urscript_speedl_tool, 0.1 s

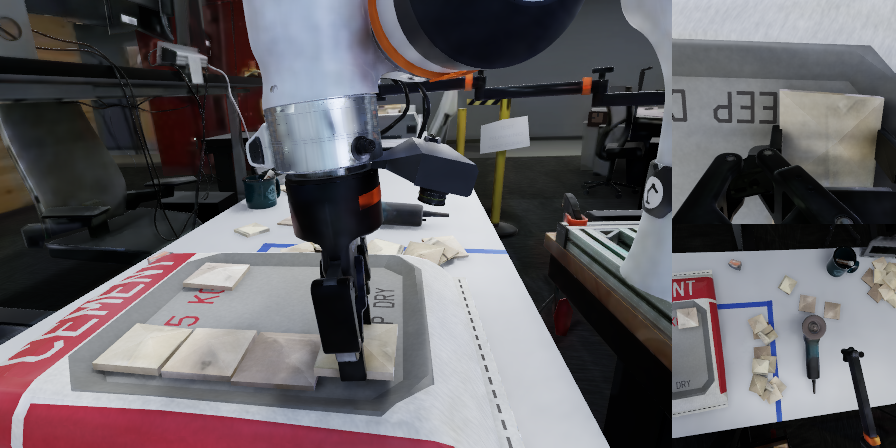R 7 218 300, 9 100 -3, -14 -2 -99, 68. Camera 310, -2 31 95, 100 6 0

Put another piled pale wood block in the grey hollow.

speedl(in_tool([0.003, 0.006, 0.004, 0.00, 0.00, 0.00]), a=5)
rq_move(116)
